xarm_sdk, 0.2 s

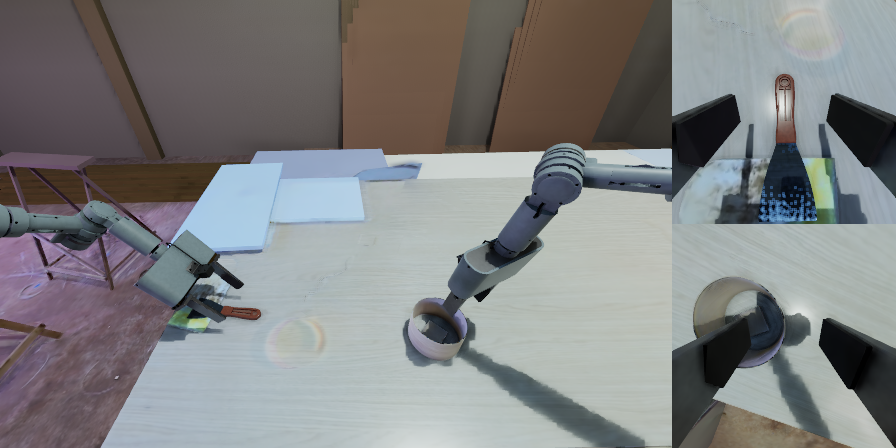R 663 -265 97, 16 7 -98, 43 -90 1, 70. L 706 263 52, -9 -63 -77, -99 14 0, 88. Base. Camera 302 -2 578, 80 1 -60, 0 -100 -2
right.set_servo_cartesian([662.6, -264.5, 96.8, 179.6, -10.0, 25.8])
right.set_gripper_position(676)
left.set_servo_cartesian([706.3, 263.3, 51.6, -179.8, -39.8, -98.4])
left.set_gripper_position(848)
base.move(0.0, 0.0, 0.0)

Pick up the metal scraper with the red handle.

right.set_servo_cartesian([662.6, -264.5, 96.8, 179.7, -10.0, 25.9])
right.set_gripper_position(673)
left.set_servo_cartesian([705.3, 263.5, 50.6, -179.8, -39.8, -98.4])
base.move(0.0, 0.0, 0.1)
